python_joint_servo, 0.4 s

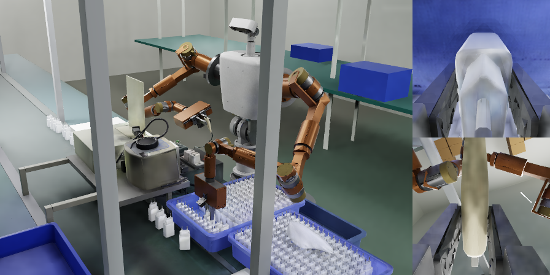R joints 142 -69 -141 -120 62 22 -157, 231 49 352, 0 100 0, -94 0 34, 13. L joints 41 62 -22 -110 -57 88 -83, 378 289 53, 1 0 -100, 0 -100 0, 23. Camera 1241 1540 933, -53 -78 -34, -83 56 0
right.servo_j([2.478, -1.206, -2.469, -2.089, 1.088, 0.384, -2.744])
right.gripper.move(0.013)
left.servo_j([0.722, 1.073, -0.391, -1.916, -0.998, 1.544, -1.452])
left.gripper.move(0.023)

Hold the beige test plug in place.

right.gripper.move(0.007)
left.servo_j([0.725, 1.075, -0.393, -1.912, -0.994, 1.545, -1.450])
left.gripper.move(0.017)
